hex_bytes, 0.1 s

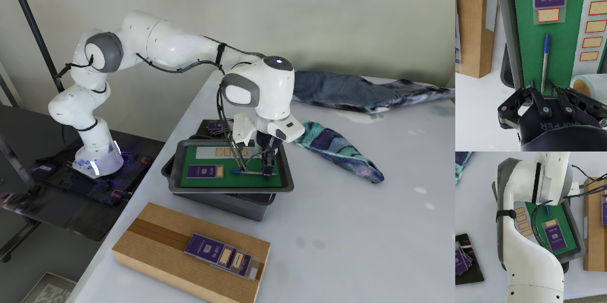R 120 571 594, 0 100 -1, 7 1 100, 35. Camera 714, 0 64 77, 100 0 0

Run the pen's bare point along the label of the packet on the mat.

8008008008008008009D2
